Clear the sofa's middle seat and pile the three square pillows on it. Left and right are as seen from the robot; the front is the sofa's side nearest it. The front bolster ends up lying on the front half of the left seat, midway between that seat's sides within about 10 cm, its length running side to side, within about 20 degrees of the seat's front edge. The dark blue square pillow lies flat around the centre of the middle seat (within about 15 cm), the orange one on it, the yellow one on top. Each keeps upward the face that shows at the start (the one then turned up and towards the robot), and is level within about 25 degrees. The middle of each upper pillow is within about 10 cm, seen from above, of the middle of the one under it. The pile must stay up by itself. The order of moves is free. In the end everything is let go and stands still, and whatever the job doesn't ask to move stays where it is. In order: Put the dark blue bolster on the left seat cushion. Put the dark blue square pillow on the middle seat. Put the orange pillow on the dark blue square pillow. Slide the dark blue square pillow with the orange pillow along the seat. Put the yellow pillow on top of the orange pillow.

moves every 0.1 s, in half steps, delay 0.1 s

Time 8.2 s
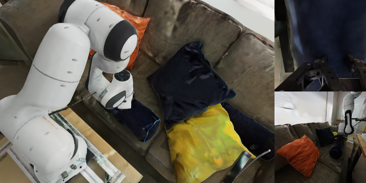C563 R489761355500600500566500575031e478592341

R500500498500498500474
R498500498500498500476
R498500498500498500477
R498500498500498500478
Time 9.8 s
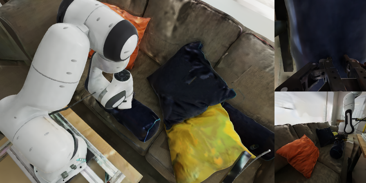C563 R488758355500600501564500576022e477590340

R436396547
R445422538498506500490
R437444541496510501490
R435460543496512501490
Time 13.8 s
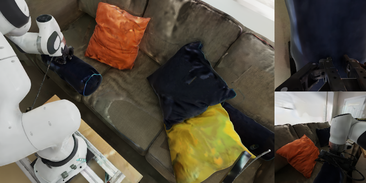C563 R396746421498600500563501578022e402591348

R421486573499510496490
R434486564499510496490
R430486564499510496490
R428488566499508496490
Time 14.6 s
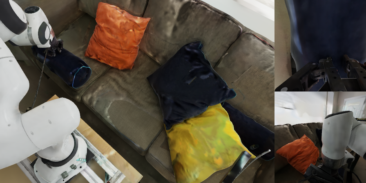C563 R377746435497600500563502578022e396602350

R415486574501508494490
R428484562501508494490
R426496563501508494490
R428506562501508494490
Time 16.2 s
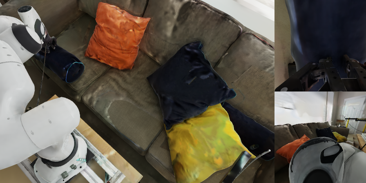C563 R361759451500600499563501578022e393633353

R473504506502510500490
R473502506502510500490
R472502504502510500490
R472502504502510500540
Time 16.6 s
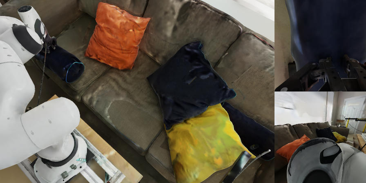C563 R361759451500600499562501578022e393634353

R472502504502510500540
R472502504502510500540
R472498504502510500540
R476494503502508500540
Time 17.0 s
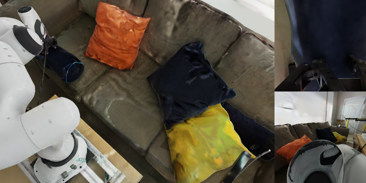C563 R360760451500600499564501577046e393635353

R484492502500506500537
R494492501498502500528
R502494500498502500519
R506498501498500500510
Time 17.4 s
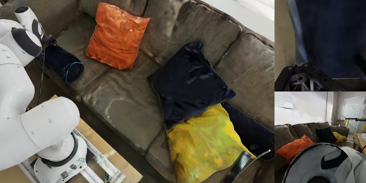C563 R356760452500600500566500576082e392637352

R506500499
R504500497
hold
hold
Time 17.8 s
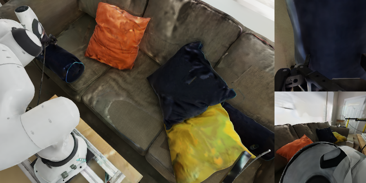C563 R357760452500600500566500575087e392637352

hold
hold
hold
hold
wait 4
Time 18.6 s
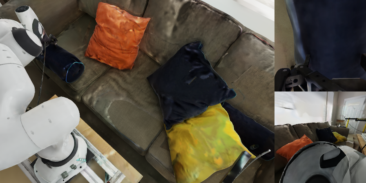C563 R357760452500600500566500575087e392637353

hold
hold
R504452499
R506406497
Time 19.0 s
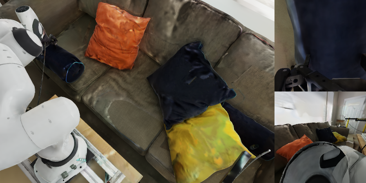C563 R357760452500600499566501575087e392635353

R524366485502502500494
R540344468504504499494
R565342445506508499488
R587352427508510499493
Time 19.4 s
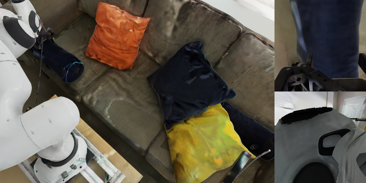C563 R359744453498600501566501575080e392622352

R575396431506508499487
R586406421506510499493
R593404425510510499492
R605394427510516503500
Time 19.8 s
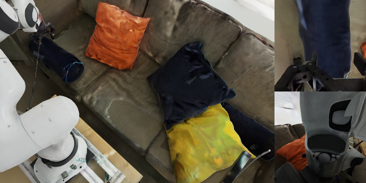C563 R368728446498600503568500573067e393599346

R611380426509522507500
R585404440507518507500
R589406441505520509500
R593408441508522511500
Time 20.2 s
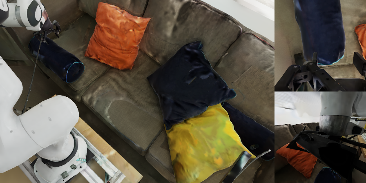C563 R382715438496600505573500568066e398582339

R611406440508528513500
R625400438508534517500
R619408441509534519500
R608420447509532519500
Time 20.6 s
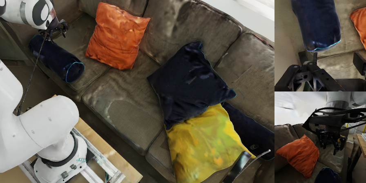C563 R397704430492599506581503559066e406569332

R596430452508530517500
R568448468508524513500
R569454472510524513500
R573458476510526513500
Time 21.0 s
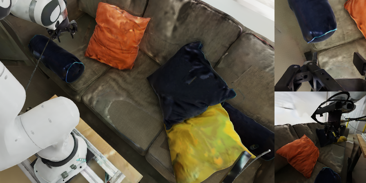C563 R409696423484598508587510548066e416560324

R587458474510528515500
R574462482510524511500
R578460479512526512500
R582460479514530514500
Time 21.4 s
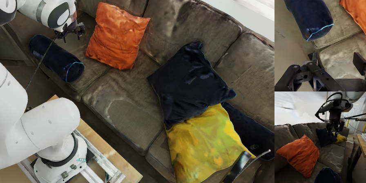C563 R419692419479597511591515539066e422556319

R591462475514532516500
R574468482514526512500
R580468479514528512500
R582470479514530512500
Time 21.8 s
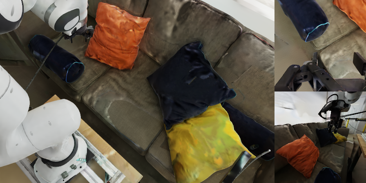C563 R429689414474595518594520529066e428553314

R593470475514534514500
R578474483512526511500
R582476481516528510500
R584476480517530510500
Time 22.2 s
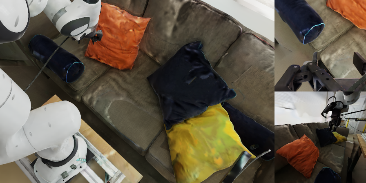C563 R440688410470592524595525519066e433551310

R592480477519534509500
R603482472521536509500
R609482471521536509500
R607484471521536509500
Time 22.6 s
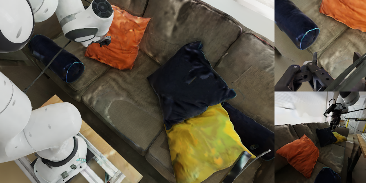C563 R450687407469588535595530508066e436550307

R609486469521536507500
R609490469523536507500
R607492469523534507500
R609494469523534505500
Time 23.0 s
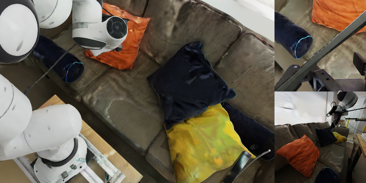C563 R464687402471583548594534497066e440550304

R607496469525534507500
R605498469525534507500
R606502467525532505500
R610508467525532505500
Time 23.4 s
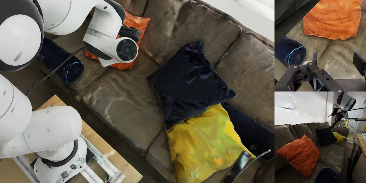C563 R477688397477576561592538487066e443550303

R612512466523532503500
R616518464522532501500
R616522462522530499500
R616526460524530497500
